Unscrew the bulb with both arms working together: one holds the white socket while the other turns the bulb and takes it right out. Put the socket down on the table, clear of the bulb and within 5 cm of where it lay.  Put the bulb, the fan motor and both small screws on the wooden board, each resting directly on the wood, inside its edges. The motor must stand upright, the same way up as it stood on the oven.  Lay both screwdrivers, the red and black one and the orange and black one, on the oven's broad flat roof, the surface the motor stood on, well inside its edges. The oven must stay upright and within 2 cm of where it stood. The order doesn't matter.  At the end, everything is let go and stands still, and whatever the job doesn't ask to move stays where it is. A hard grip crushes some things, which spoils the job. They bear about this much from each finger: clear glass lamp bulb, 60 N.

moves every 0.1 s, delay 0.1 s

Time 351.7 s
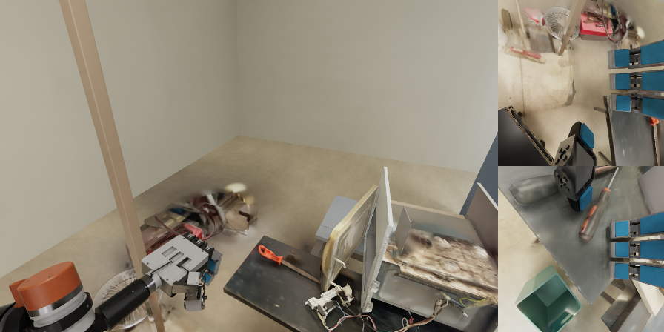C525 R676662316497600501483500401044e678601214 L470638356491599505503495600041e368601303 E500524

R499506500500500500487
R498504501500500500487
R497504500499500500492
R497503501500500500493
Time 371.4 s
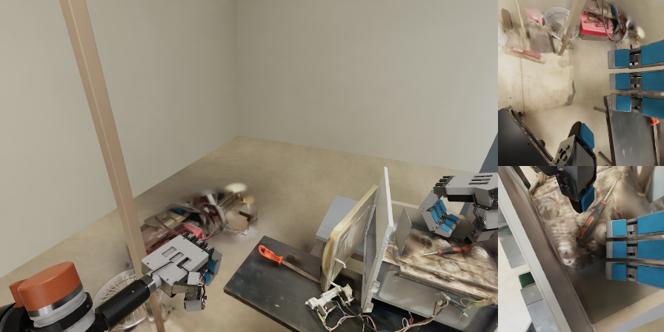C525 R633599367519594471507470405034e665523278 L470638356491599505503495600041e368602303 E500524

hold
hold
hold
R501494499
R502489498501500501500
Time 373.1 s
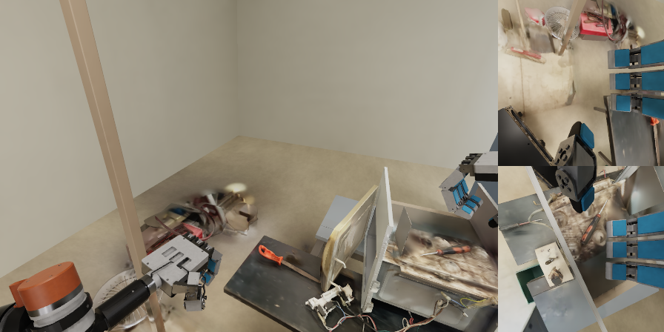C525 R636582362515597480505479402034e669518264 L470638356491599505503495600041e368602303 E500524

R505488494504501502500
R503491495503501501500
R504493494504501501500
R507493492505502502500
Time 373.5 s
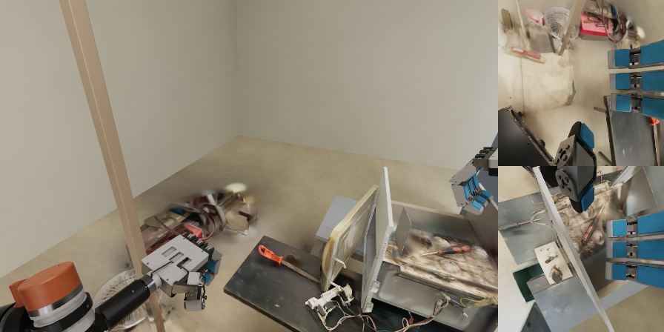C525 R637578359513598486504485401034e672518258 L470638356491599505503495600041e368602303 E500524

R507492490506502503500
R507492490506502502500
R507492490505502502500
R507493491505502502500
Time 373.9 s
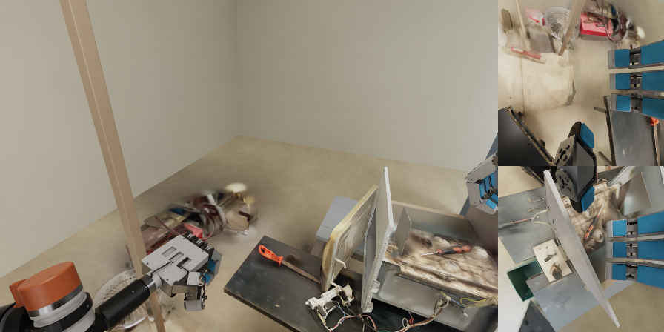C525 R640575355510599494502493400034e677522249 L470638356491599505503495600041e368602303 E500524

R508496491505502503500
R508498490505503503500
R509499490505503503500
R509498489505502503500
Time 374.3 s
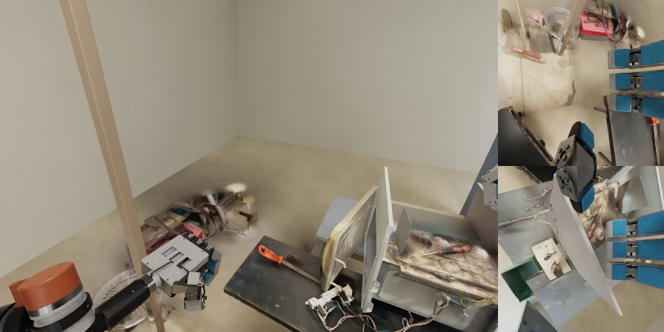C525 R644574351507600501498501400034e682528240 L470638356491599505503495600041e368602303 E500524

R509499489505502503500
R509499490505503503500
R506499494503502502500
R505501494502501502505
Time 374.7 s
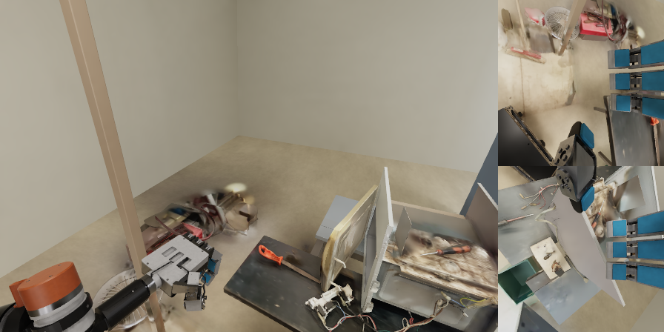C525 R648573347503600508494508400034e686536231 L470638356491599505503495600041e368602303 E500524

R508504492502502502505
R509504491502503503500
R509504490503502503500
R509504490503502503500
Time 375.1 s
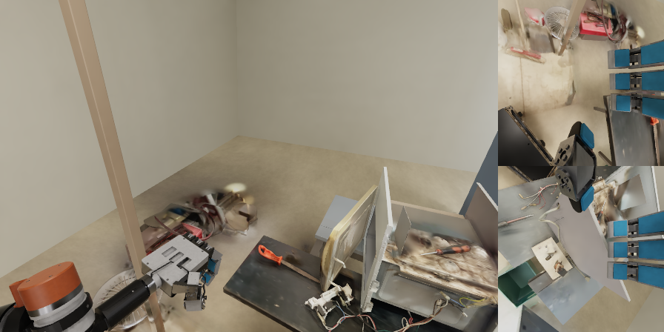C525 R651575343500599511491511401038e687543226 L470638356491599505503495600041e368602303 E500524

R509504491503502503500
R509504491503502503500
R508504492502502502500
R508505493501502502500
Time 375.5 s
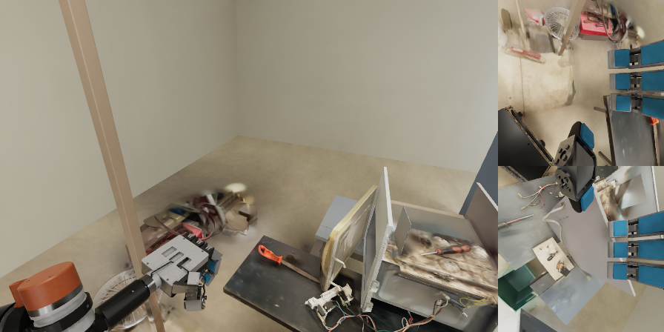C525 R654577339497599515488514402038e689553220 L470638356491599505503495600041e368602303 E500524

R508507493501502502500
R508508492501503502500e499525489
R507508491501503502500e499525489
R508507492502502502500
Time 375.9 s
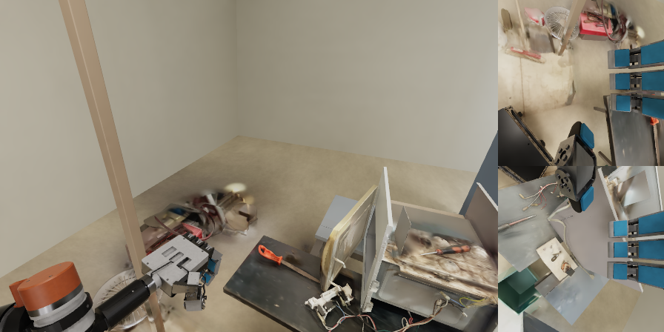C525 R657580336495599516485515402038e689561216 L470638356491599505503495600041e368602303 E500524

R508508492501502502500
R508509492501502502500
R507507493501502502500
R506508493500502502500
